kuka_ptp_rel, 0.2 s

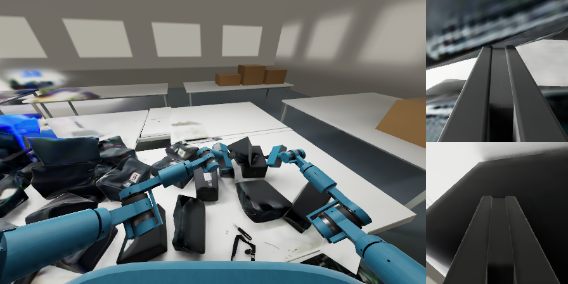R joints 151 -83 53 39 34 -45 -50, 813 -382 101, 71 20 -68, -68 46 -58, 0. L joints -137 -112 150 -51 -12 44 20, 705 -113 185, 58 -53 -62, -80 -24 -55, 0. Torso joints 269. Base. Camera 56 2 744, 83 0 -56, 0 -100 0

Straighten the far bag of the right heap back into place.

R: PTP_REL {A1 -0.36, A2 -0.29, A3 -0.23, A4 0.81, A5 -0.84, A6 -0.33, A7 1.17}
L: PTP_REL {A1 0.07, A2 0.54, A3 0.14, A4 -1.80, A5 -0.05, A6 1.27, A7 -0.32}
SET_base({forward 0.0, left 0.0, turn_left -0.05})
